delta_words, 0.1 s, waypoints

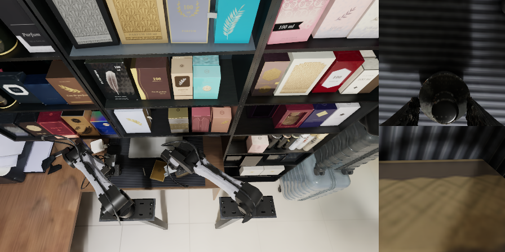R -72 1306 411, 13 97 23, -37 -17 91, 26. L -483 1284 385, -1 94 33, 100 -1 6, 43. Camera 1339, -2 88 47, 100 2 0

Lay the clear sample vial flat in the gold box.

R left 3 up 1 tipleft 1 close 1 L right 0 tipnear 1 tipright 1 close 1
